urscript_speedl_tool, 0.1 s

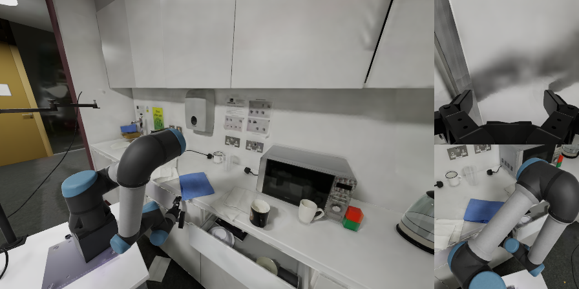R -227 684 790, 10 16 98, -10 98 -15, 85. Camera 585, 1 31 95, 100 -3 0

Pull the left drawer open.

speedl(in_tool([0.000, 0.007, 0.001, 0.00, 0.00, 0.00]), a=5)
rq_move(0)
